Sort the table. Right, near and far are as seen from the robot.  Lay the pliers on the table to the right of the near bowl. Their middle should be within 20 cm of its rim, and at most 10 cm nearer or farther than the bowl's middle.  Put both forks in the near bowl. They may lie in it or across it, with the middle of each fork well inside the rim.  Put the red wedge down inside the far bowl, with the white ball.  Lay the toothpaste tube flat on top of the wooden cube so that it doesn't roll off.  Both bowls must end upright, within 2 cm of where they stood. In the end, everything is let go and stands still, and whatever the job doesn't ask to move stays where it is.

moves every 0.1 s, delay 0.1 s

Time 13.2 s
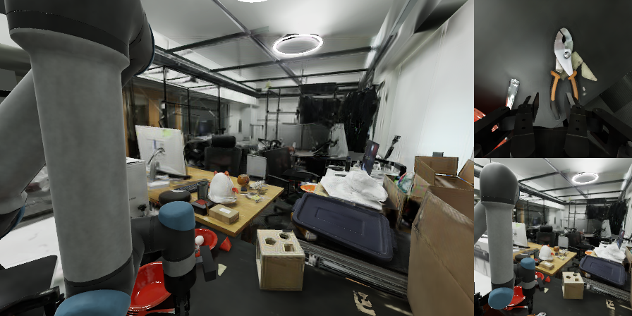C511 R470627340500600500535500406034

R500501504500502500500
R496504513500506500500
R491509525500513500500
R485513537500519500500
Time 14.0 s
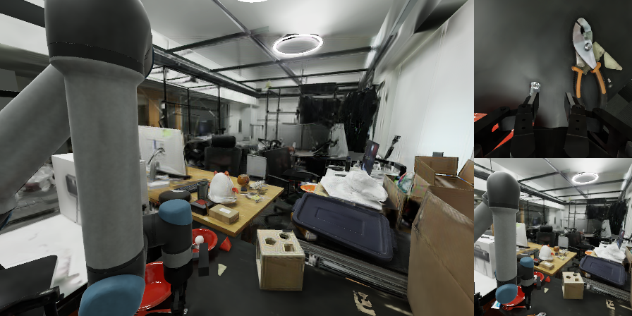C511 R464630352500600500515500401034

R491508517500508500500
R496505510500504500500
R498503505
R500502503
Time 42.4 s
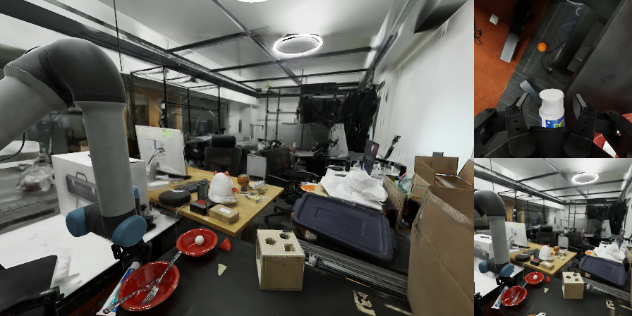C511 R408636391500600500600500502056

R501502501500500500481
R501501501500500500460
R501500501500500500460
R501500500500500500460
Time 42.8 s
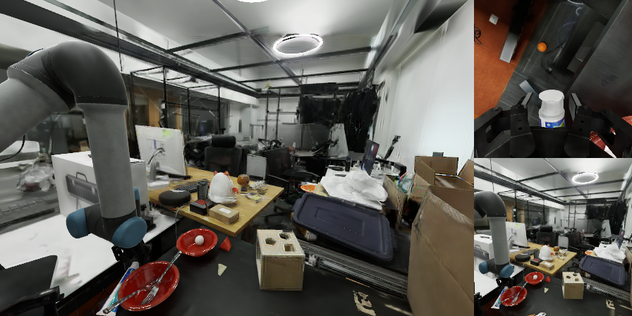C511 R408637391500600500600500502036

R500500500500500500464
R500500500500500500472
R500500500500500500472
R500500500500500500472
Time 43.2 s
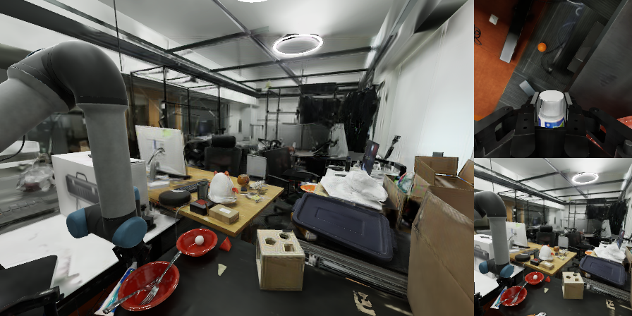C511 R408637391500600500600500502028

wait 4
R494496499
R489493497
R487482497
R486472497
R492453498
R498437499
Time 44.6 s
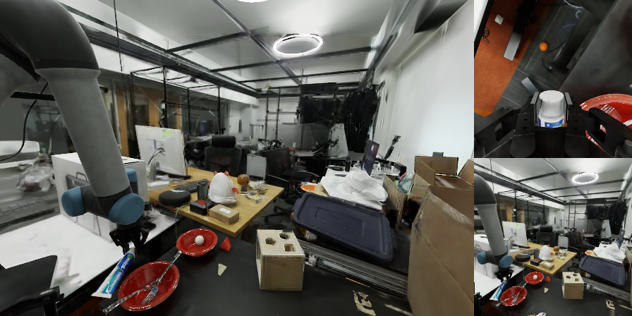C511 R409619391500600500600500506029

R536465503501488500490
R525477502501492499490
R514487502501495499490
R507492502
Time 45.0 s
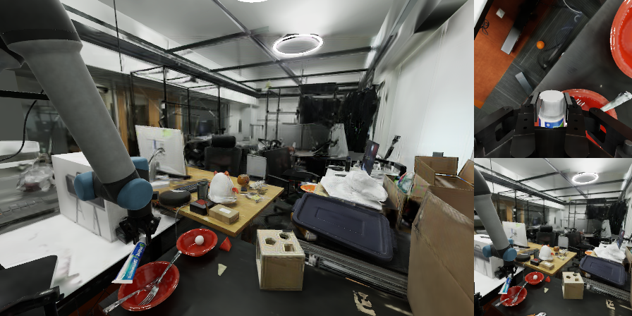C511 R419610391500600500598501518029

R504495501
R502496501
R502497501
hold
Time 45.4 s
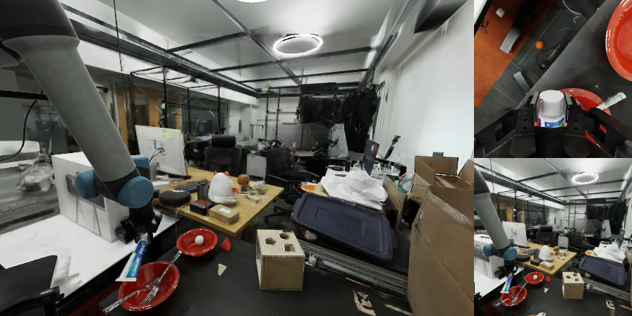C511 R420609392500600500598500519029

hold
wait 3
R503501502
R512500508500498500490
R527499516500495500490
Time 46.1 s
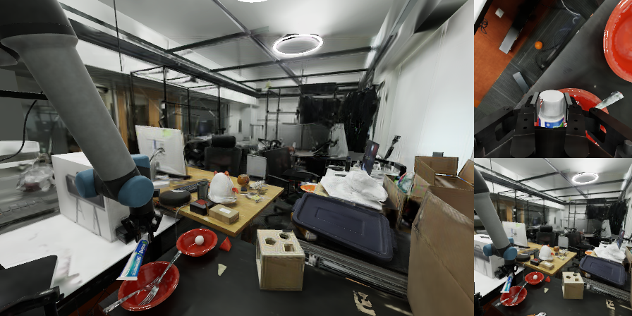C511 R420608392501600500598499519029

R547498524499492501490
R567497532499488501490
R587495537499484501490
R606493539499481501490
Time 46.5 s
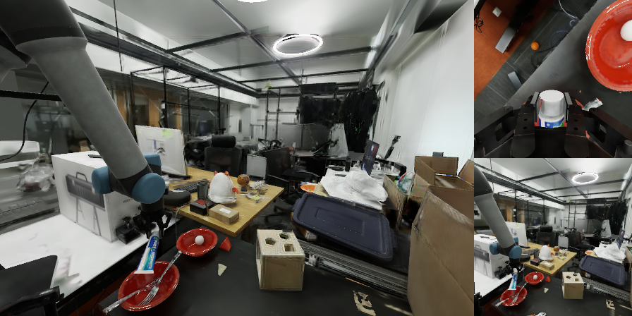C511 R432607399500600500596500526029

R621490538500479500490
R597492528500483500490
R606490523500482500490
R614488516500481500490
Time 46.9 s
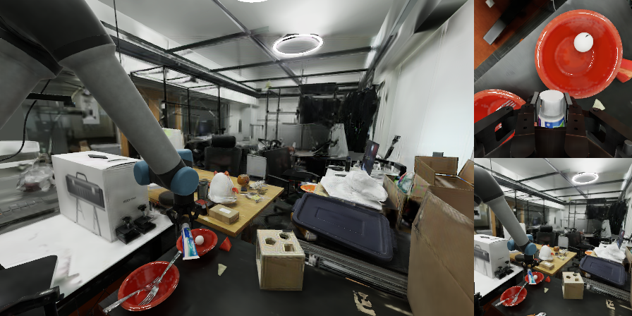C511 R458604408501600500591499541029

R628485511499479501490
R603488506499484501490
R608487500499483501490
R608485493500483501490
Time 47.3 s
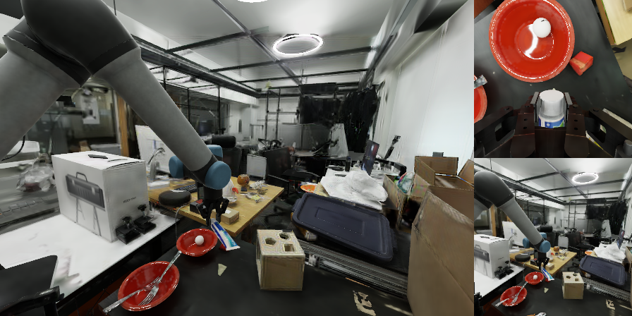C511 R486600411500600500584500554029

R612484487500482500490
R611483482500482500490
R601485479500483500490
R584487479500486501490
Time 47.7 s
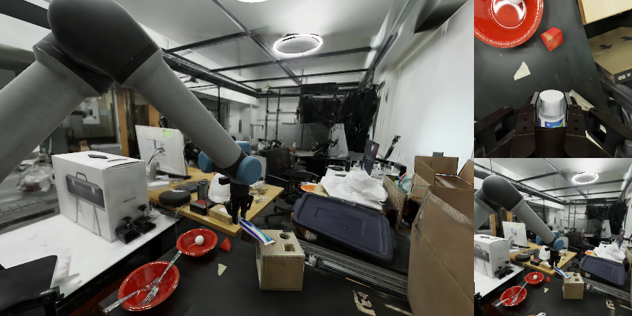C511 R512596409501600500575499566029

R562491483500490501490
R539496488499493501490
R522499493499496501490
R510502496
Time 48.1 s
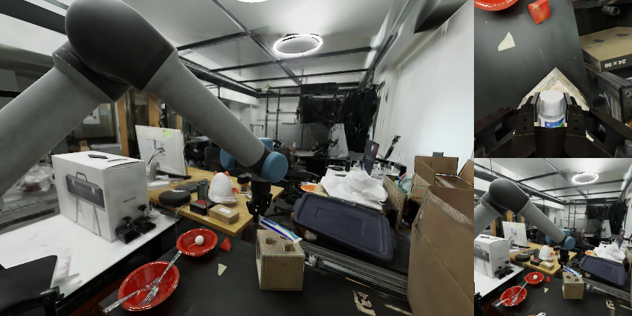C511 R526593405500600500569500572029

R504503498
R501504499
R500504499
R500504499
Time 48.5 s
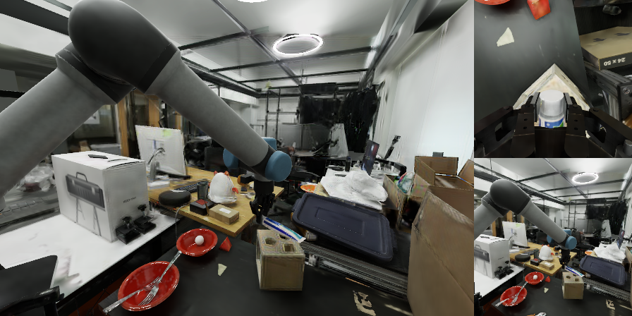C511 R528593405500600500569500573029

R500503499
hold
hold
hold
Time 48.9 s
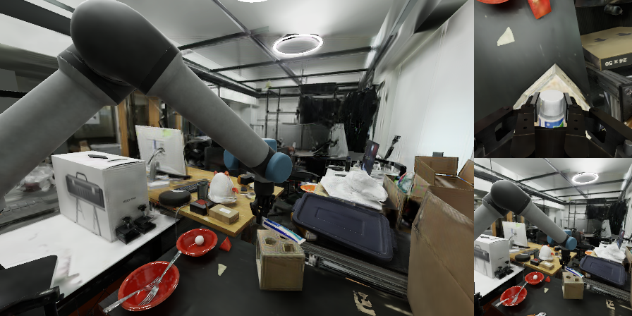C511 R528594404500600499569501573029

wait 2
R502502502501501500490
R504505503501502500490
R505508503
R506511503
R505513503
R503514502
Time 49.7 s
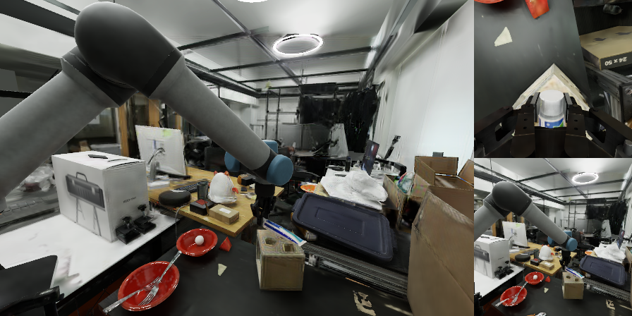C511 R529596405499600500570500572029

R502513502
R501512501
R501509501
R500507501
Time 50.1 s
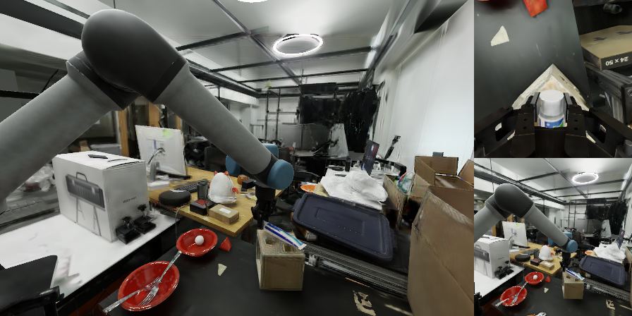C511 R529599405499600500570500572029

R500505501500501500528
R500503501500501500528
R500502501500500500528
R500501501500500500528
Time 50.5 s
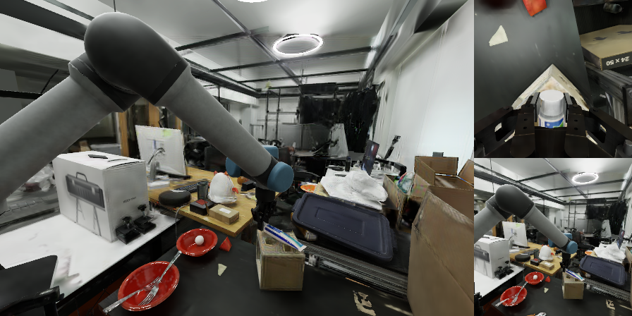C511 R529600405499600500570500571030

R500500501500500499526
R500500501500500499511
hold
hold
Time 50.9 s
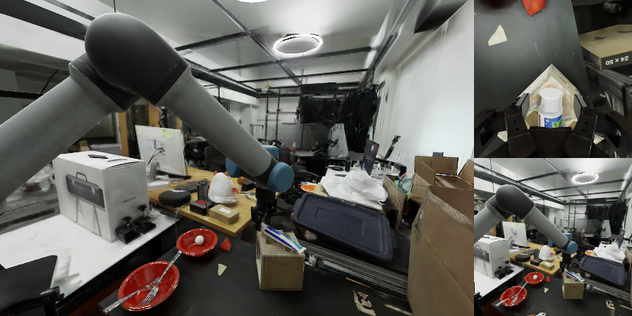C511 R530600405500600500570500571056

hold
R498501499
R498501499
hold
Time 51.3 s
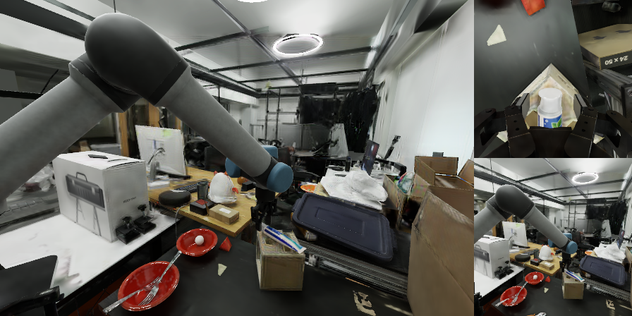C511 R529600405500600500570500571056

hold
R499485501
R498470502
R490461506500497500510
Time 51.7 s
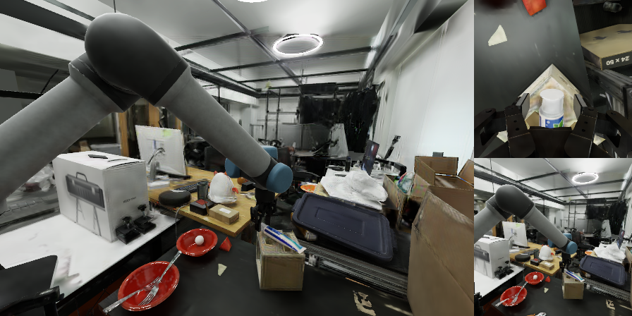C511 R529599405500600500570500571056

R484455510500493500510
R486463510500494500510
R489473508500495500510
R494484505500497500500
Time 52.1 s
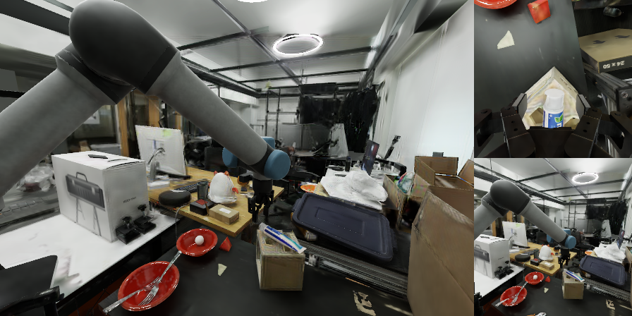C511 R525591407500600500567501574066

R497490503
R499493502
R501495501
R502497501
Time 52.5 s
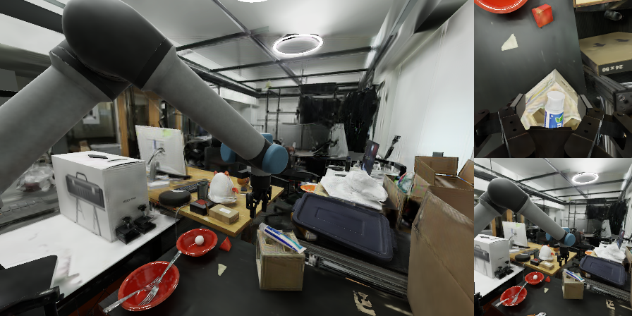C511 R524589408499600499566501575066

R502498500
hold
hold
hold
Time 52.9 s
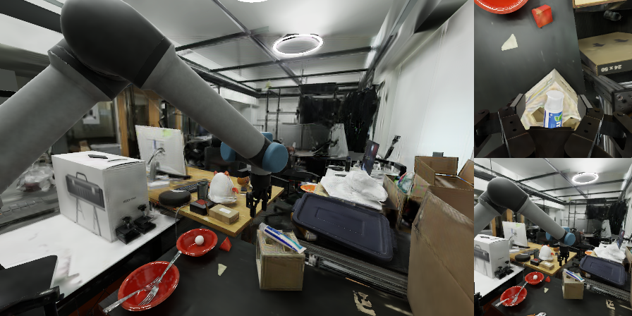C511 R525588408500600500566500575066

hold
R492513507500496500500
R470542525500487500500
R438579545500475500500
R440576542500477500500
R415598549500469501500
R432577535500476501500
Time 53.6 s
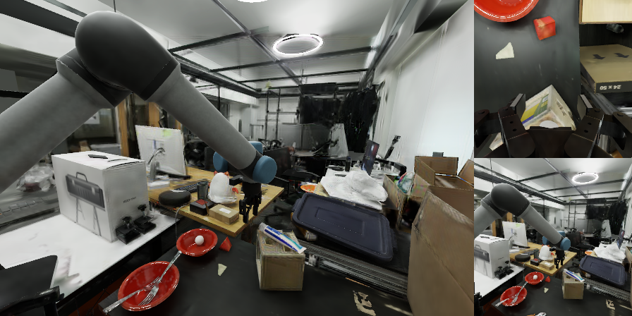C511 R513602417501600500552499585066

R419585534499473501500
R426575527499476501500
R442558518499482501500
R459541510499488501500
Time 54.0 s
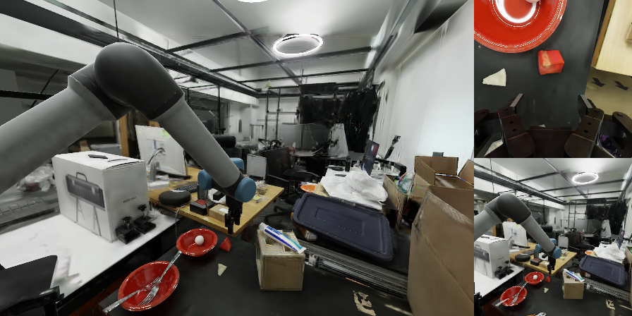C511 R496620426501600501533499594066

R475525504499493501500
R485516500499497501500
R491511499
R494508498
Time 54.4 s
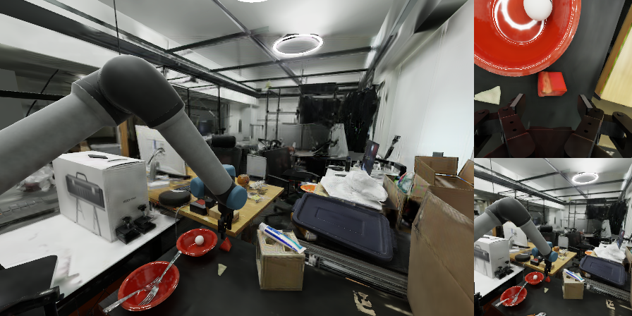C511 R491625427501600501528499596066

R497505498
R499502498
hold
R502498500
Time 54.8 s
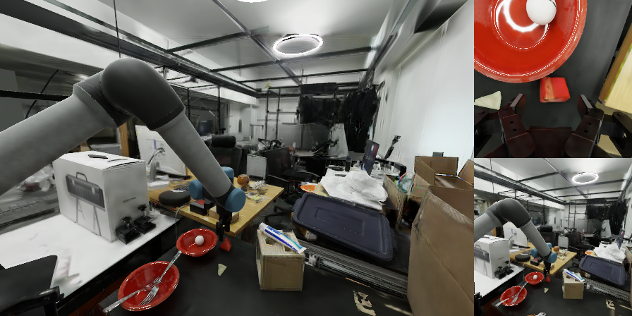C511 R490627427500600500527500596066

R502497500
R502497500
R502497500
R502497501
R502497501
R502497501
R502497501
R502498501
R501498501
hold
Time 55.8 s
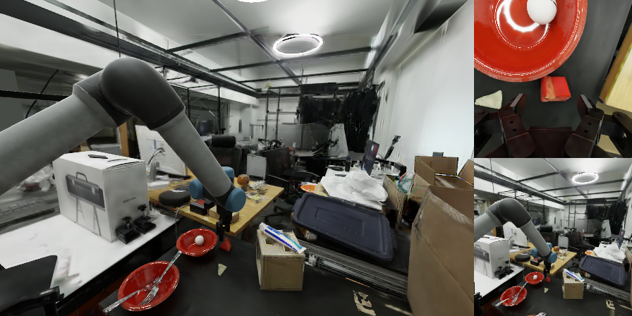C511 R490626426500600500528500596066

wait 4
R501505501500498500500
R503509502
R504514502500497500500
R503518501
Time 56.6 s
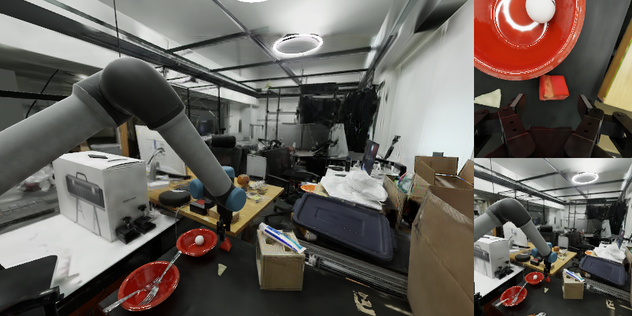C511 R491626427500600500527500596066

R502521500
R501523499
R500524499
R499524498
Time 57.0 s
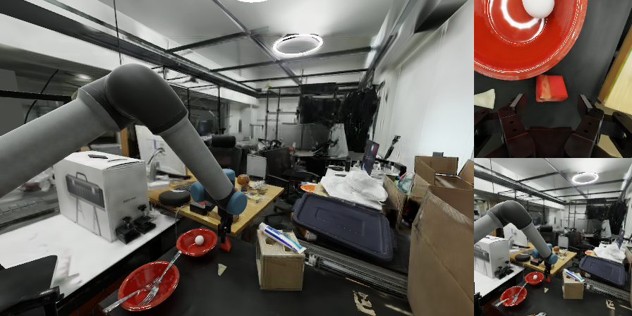C511 R491630428500600500525500597066

R499522498
R499519498
R499516498
R499513498
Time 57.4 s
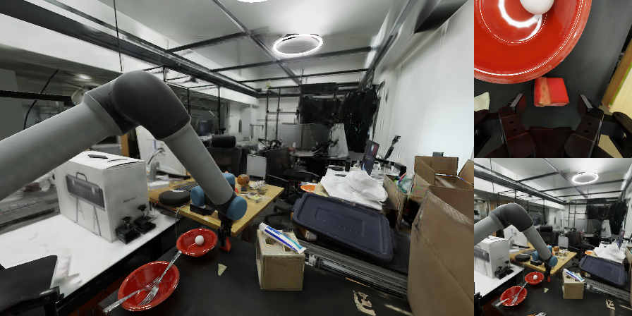C511 R492634428500600500525500597066

R499510498500500501481
R499507498500500501481
R498506498500500501460
R498505498499500500460
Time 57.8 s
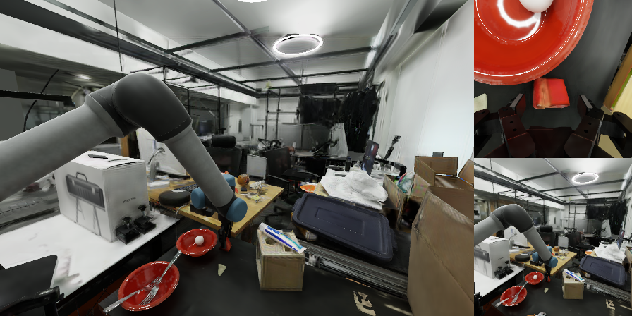C511 R492635428500600501525499597056

R498505498499500500460
R498505498499500500460
R497502498499500500460
R497502498499500501460
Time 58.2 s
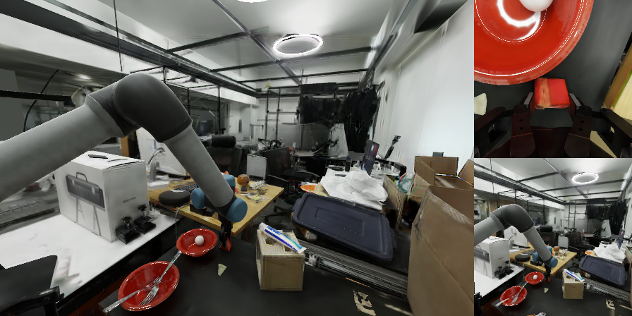C511 R492635428500600500525499597041

R497502498499500501460
R497502498
R497502498
R497502498
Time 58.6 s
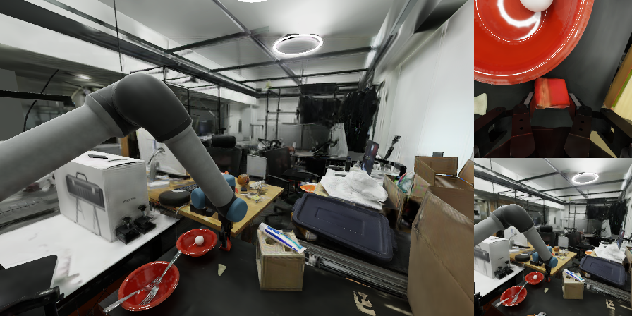C511 R492635427500600500525500597041

R497502498
R501498499
R504494500
R505486500
R506478501
R501460500500501500490
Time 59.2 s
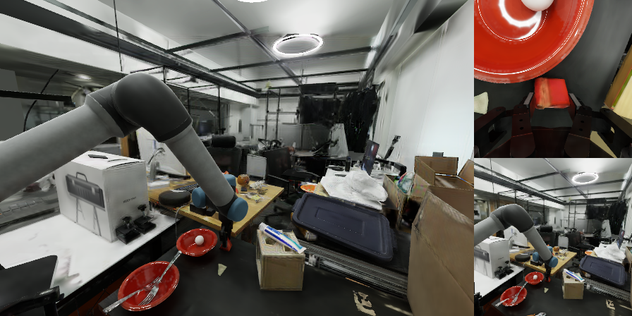C511 R492634427500600499525501597041

R496445499501502500490
R479438494501508500490
R462437489500513500490
R455446488500516500490
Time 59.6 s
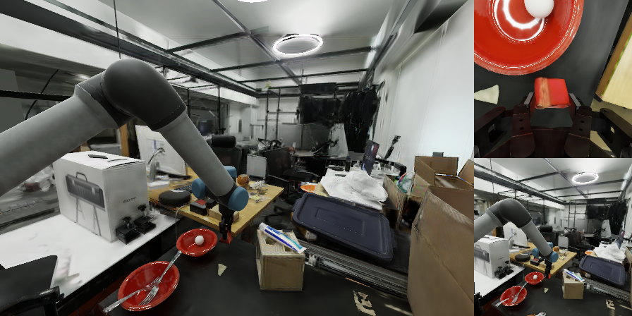C511 R491622427500600500529500596041

R452454487500516500490
R463468490500512500490
R475479493500508500490
R485488496500504500490
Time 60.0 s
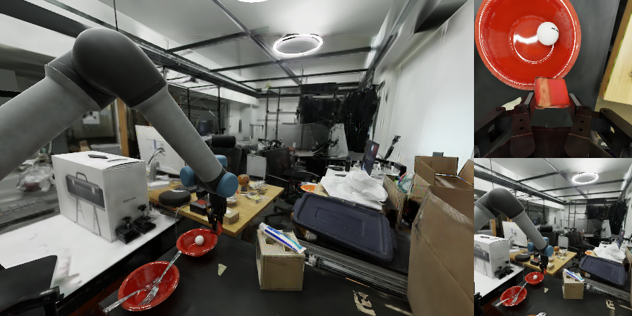C511 R481612424500600500540500592041

R491493498
R495496499
R496497500
R497498500
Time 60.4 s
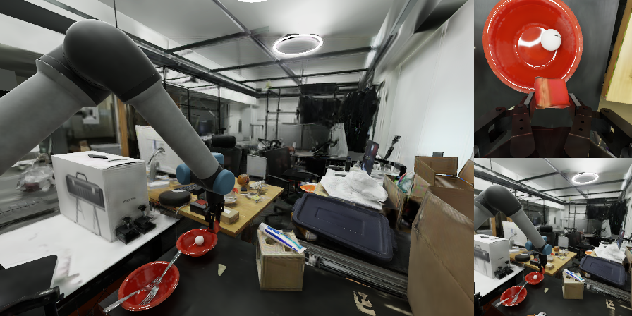C511 R479611423500600500542500591041

R498499500
hold
hold
hold
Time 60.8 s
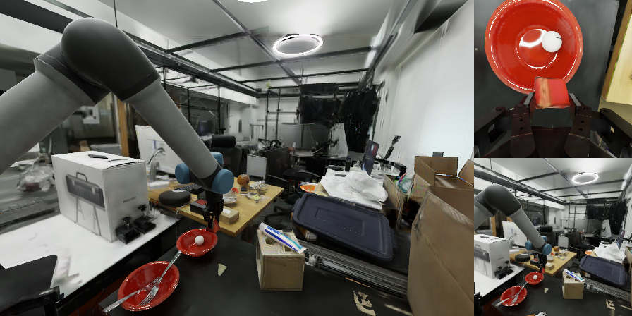C511 R478610423500600500542500591041

R497504500500502500490
R487514498500509500490
R473527494500517500490
R458539490500525500490
R449547486500530500490
R447548484500531500490
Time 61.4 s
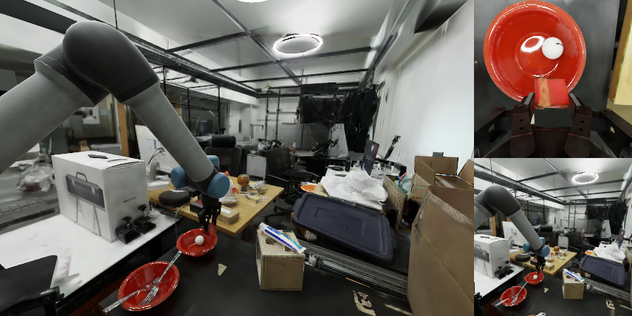C511 R472616422500600501554500584041

R454540485499526500490
R468529488499518500490
R480519492499511500490
R489512495499506500490
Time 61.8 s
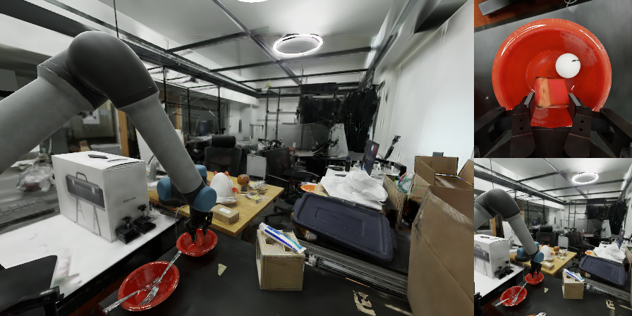C511 R462624419500600500570499571041

R494508497499503501490
R497506497
R498505498
R499504498
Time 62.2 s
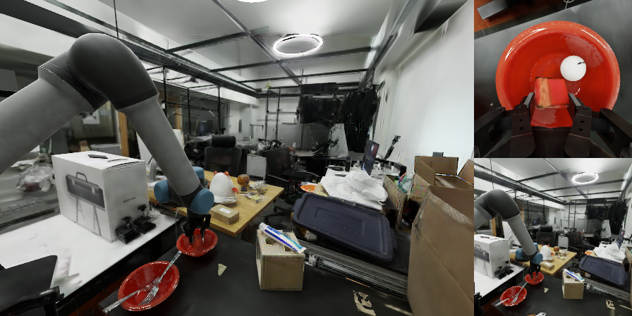C511 R460625419500600500572500569041

R500503498
hold
hold
hold
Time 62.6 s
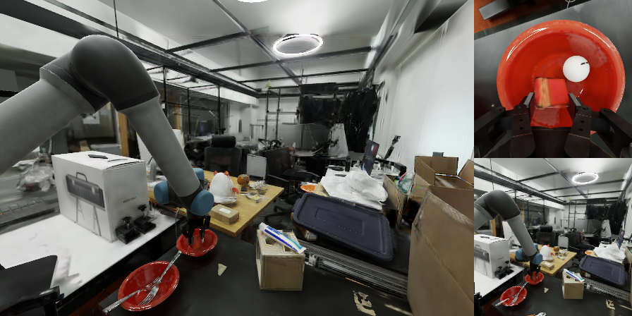C511 R460626418499600499572501569041

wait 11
R500504501
R500509501
R500514501
R499519500
R499522500
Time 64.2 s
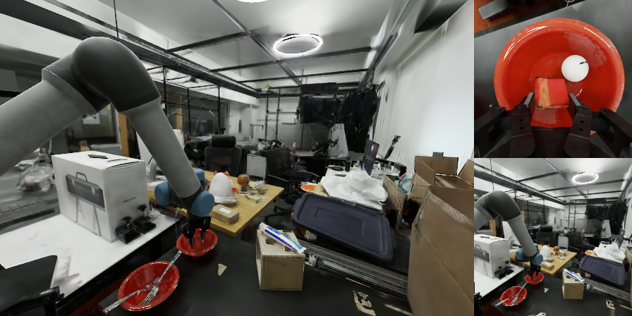C511 R461628418500600500572500569041

R498523499
R498521499
R498519499
R498515499
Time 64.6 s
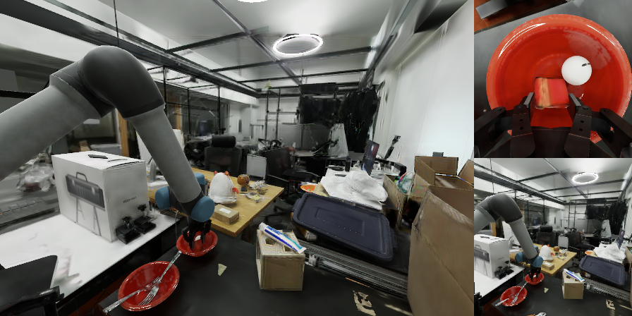C511 R461632419500600500572500569041

R498512499
R498509499500500500514
R498506499500500500513
R498505499500500500513
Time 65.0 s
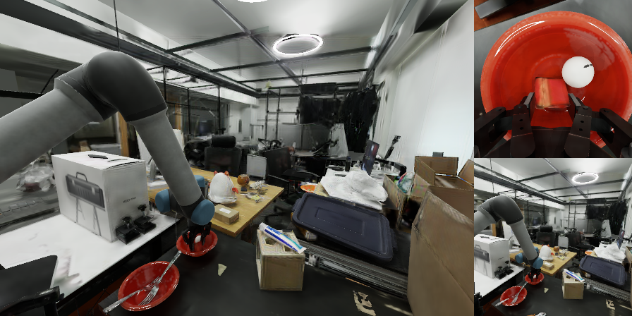C511 R461634419500600500572500569041

R498504498500500500513
R497504498500500500513
R497503498
R498502498
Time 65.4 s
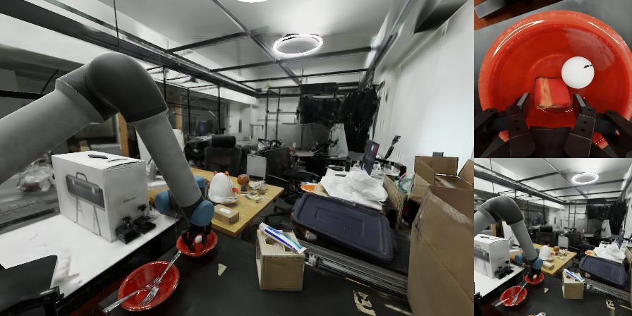C511 R461635419500600501572499569054

R498501499
hold
hold
hold
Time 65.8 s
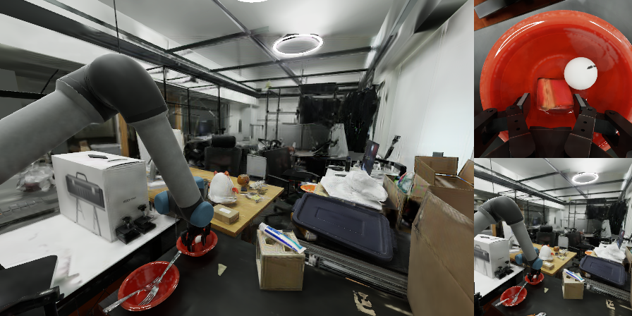C511 R460635418500600500572500569054

hold
R501489500
R501479500
R500460498
R500443497
R497430492
R495422488
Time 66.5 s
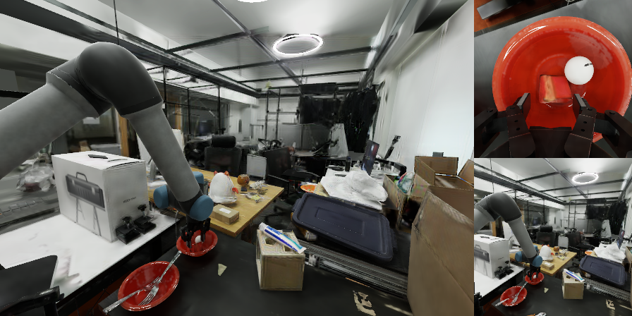C511 R460628418500600500572500569054

R493421483500500500531
R492421479500500500531
R492432480500500500531
R493441482500500500531
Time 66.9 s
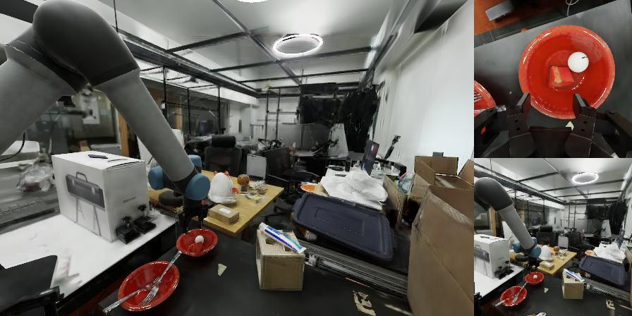C511 R458608414500600500572500569064

R496459487500500500521
R498473491500500500506
R500484495
R501491497
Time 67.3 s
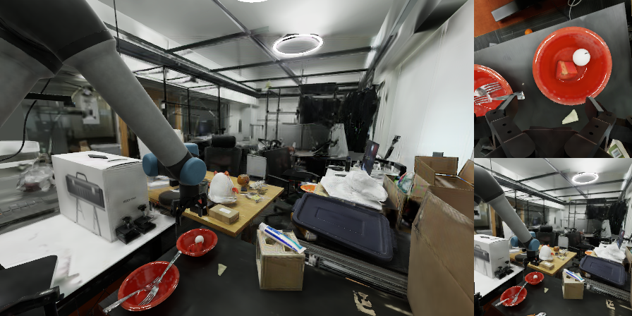C511 R456599411499600499572501569085

R502494499
R502496499
R502497500
R502498500
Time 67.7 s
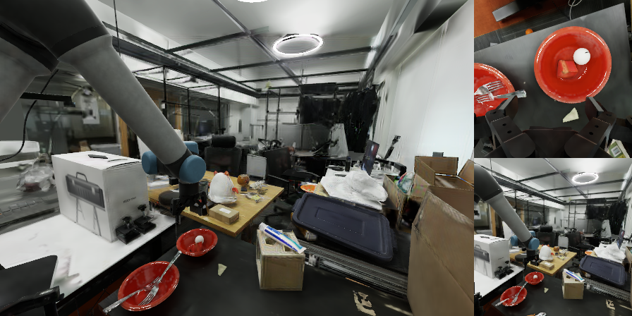C511 R456598410499600499572501569085

hold
hold
hold
hold
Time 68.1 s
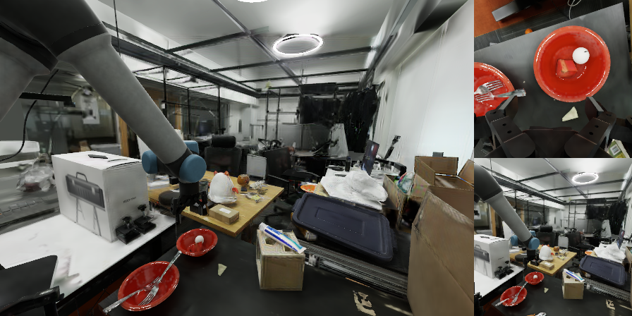C511 R457598410500600500572501569085

hold
hold
hold
hold
